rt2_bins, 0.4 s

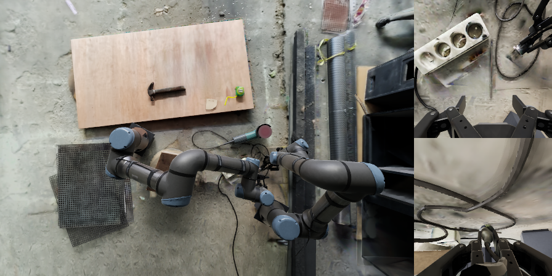R 226 -352 18, -76 28 -59, -35 -94 -1, 24. L 84 -321 78, 0 1 -100, 50 -87 -1, 87. Camera 181 68 1331, 3 2 -100, 47 -88 -1

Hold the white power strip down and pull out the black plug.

0 133 126 140 128 128 128 101 128 128 128 128 128 127 0
